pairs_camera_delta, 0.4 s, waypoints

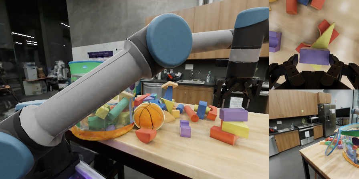R 356 56 471, 3 96 29, 100 0 -10, 71. Camera 284, -2 -98 -19

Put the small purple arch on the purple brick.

position x=-42 y=-59 z=-2 rotation rx=+0.0 ry=+0.2 rz=-0.1 grip=-1
